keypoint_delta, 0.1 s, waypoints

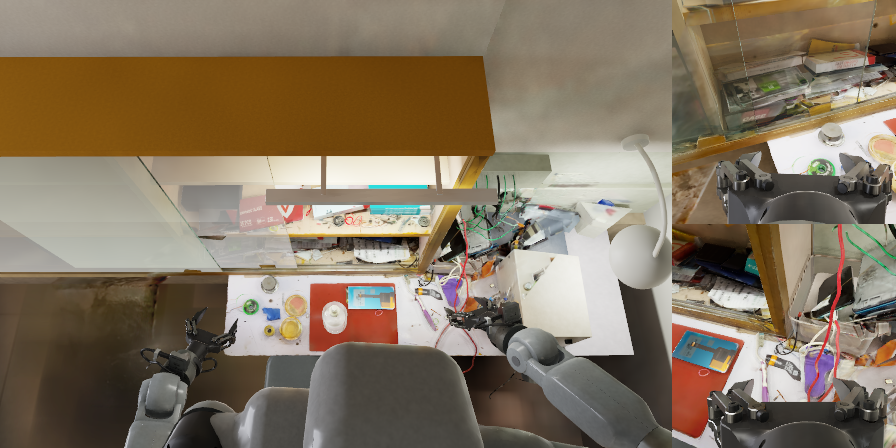R 322 1297 298, -27 81 51, 94 11 33, 89. L -308 1321 275, 24 58 77, 95 3 -32, 89. Camera 1448, 0 93 37, 100 0 0

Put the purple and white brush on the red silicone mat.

R457553530515527453511519467
